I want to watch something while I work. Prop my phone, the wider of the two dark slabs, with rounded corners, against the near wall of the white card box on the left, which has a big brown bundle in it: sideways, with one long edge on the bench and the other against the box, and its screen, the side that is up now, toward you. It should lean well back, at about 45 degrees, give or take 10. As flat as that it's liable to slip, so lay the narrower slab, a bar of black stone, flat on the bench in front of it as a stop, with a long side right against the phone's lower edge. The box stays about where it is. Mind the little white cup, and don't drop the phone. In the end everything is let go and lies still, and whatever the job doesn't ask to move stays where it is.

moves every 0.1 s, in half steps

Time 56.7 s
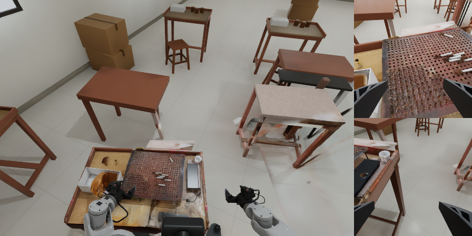C548 R586768351481558579598503521089e625693235 L434766357527558577594500467090e440755236

L511504495499506502500
L522508489498514507500
L526510484497518509500
L525512484497516509500
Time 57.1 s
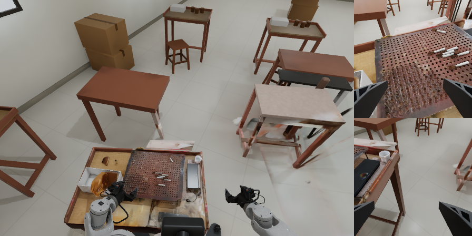C548 R586768351481558579598503521089e625693235 L438767355531561573591503459090e437753235

L519510488498512507500
L521510487497512505500
L523510487496516507500
L526510484497518509500
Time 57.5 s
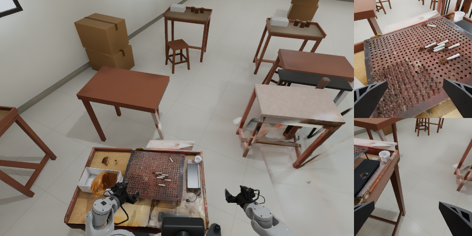C548 R586768351481558579598503521089e625693235 L442769353535563569586507450090e434752234

L526510484497516509500e487494498
L519508488497512505500e496498499
L520506490499512504500
L522510489498514507500
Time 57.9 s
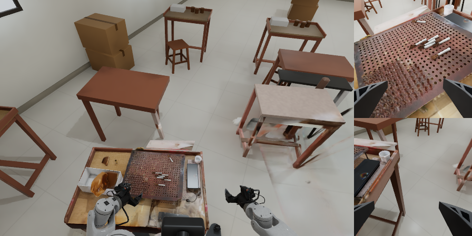C548 R586768351481558579598503521089e625693235 L447770351538566565581510442090e431751233

L526512484496516507500
L526510484497518509500
L519508488498512507500
L519508488497512505500
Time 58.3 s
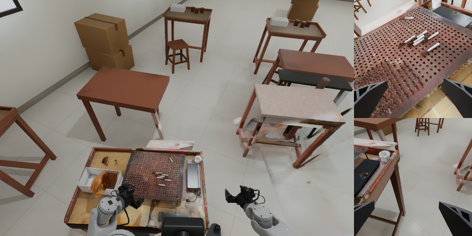C548 R586768351481558579598503521089e625693235 L451772348541569560574513434090e427749233

L523510485496514507500
L525510484497516509500
L526510484498516507500e487496506
L521508487497514505500e491498505
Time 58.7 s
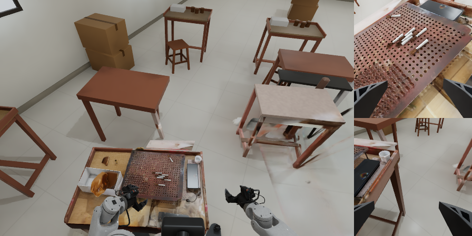C548 R586768351481558579598503521089e625693235 L456774345543573554566515427090e424748234

L521508487497512505500
L523508487498514507500
L527510486498516507500
L526510484498516509500
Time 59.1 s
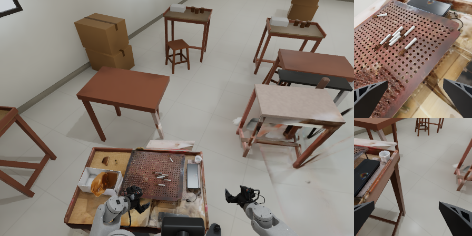C548 R586768351481558579598503521089e625693235 L460776343544576548559516421090e421747235

L523508487498514507500
L523506487498514507500
L523508487498514507500
L526508484498516507500
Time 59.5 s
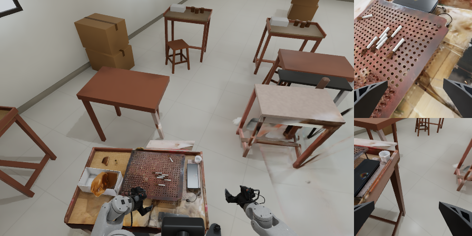C548 R586768351481558579598503521089e625693235 L465778340545579542550518415090e417745237

L526508484498516507500
L525508486498514507500
L523508487498514507493e473488521
L525508484498514507493e471488521
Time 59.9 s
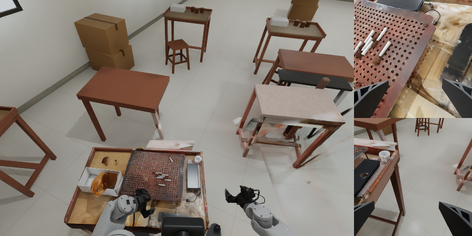C548 R586768351481558579598503521089e625693235 L470780337545582537540518410085e413743241

L525508484498514507500
L525508484498514507500
L525508486498514507500
L516504491499510504500
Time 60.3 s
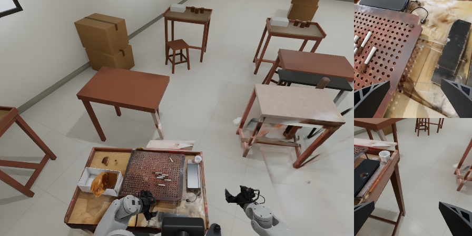C548 R586768351481558579598503521089e625693235 L474782334544584531531518407083e409742245

L516504491499510504495
L521506487497512505495
L525506484498514507500
L523508487500514506500
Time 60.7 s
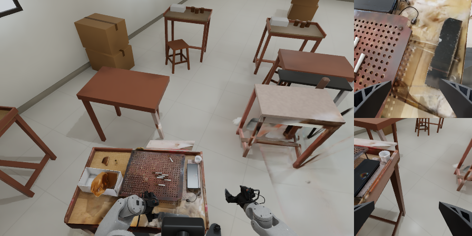C548 R586768351481558579598503521089e625693235 L478783331543586526522518404079e407742249

L525508484500514506500
L517506489499510504500
L517504489499510504494
L521506487497512505494e487494533
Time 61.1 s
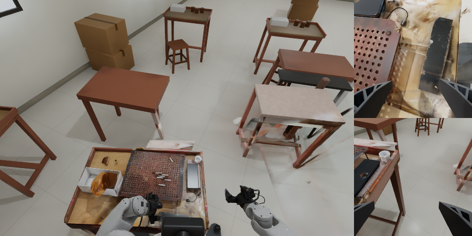C548 R586768351481558579598503521089e625693235 L482785328542588522514517403075e405741254

L525508484497512505500e487494539
L520508490500512506500
L517508489500510506500
L516506491499508504500
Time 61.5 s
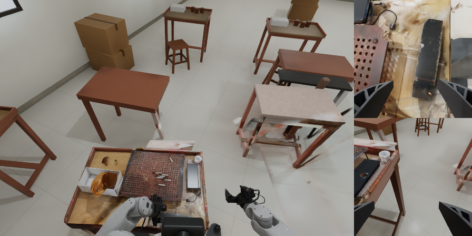C548 R586768351481558579598503521089e625693235 L486786325540590518506517402073e404741260

L514504492499508504500
L513504494499508504494
L513504494499506502494
L511504495499506502500
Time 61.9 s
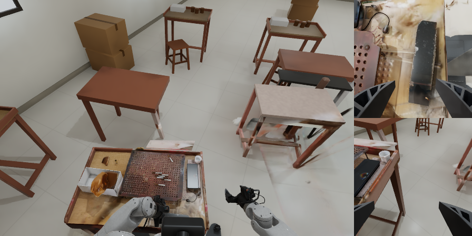C548 R586768351481558579598503521089e625693235 L489787324539591515501516401068e404741264

L510504493499506502500e496496522
L511504495499504502500e494494523
L507504496501504504500
L507504496501504502500
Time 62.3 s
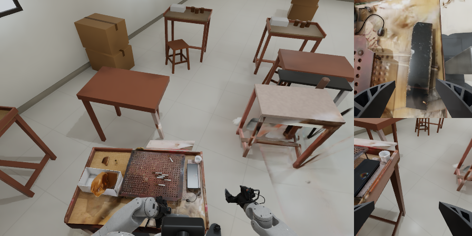C548 R586768351481558579598503521089e625693235 L491788322537592513497515401068e404741267

L507502496499504502500
L507502496499504502500
L510502497501504502500
L509504495501504502500
